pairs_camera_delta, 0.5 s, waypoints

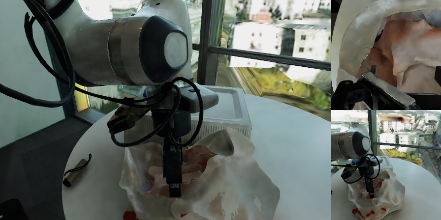R 23 151 464, 8 96 27, 4 -27 96, 84. Camera 466, 0 -88 -47

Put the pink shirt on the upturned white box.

position x=+7 y=+27 z=+14 rotation rx=+0.0 ry=+1.0 rz=+0.1 grip=-40
